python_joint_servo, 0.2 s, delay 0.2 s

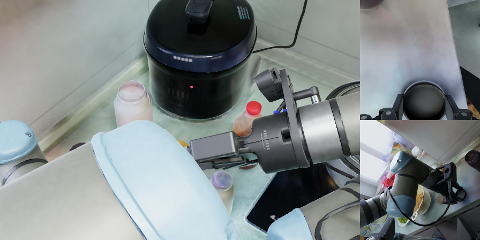R joints -66 -51 -149 -23 143 24, 229 -17 326, 10 91 -41, 46 -40 -79, 77. L joints -56 -75 -153 -40 92 87, 281 248 13, 0 1 -100, -80 -60 0, 52. Camera -119 -4 799, 67 -2 -74, -3 -100 0
right.servo_j([-1.144, -0.892, -2.598, -0.395, 2.501, 0.426])
right.gripper.move(0.077)
left.servo_j([-0.971, -1.312, -2.678, -0.705, 1.604, 1.518])
left.gripper.move(0.052)

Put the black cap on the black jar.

left.servo_j([-0.942, -1.164, -2.584, -0.999, 1.564, 1.603])
left.gripper.move(0.012)
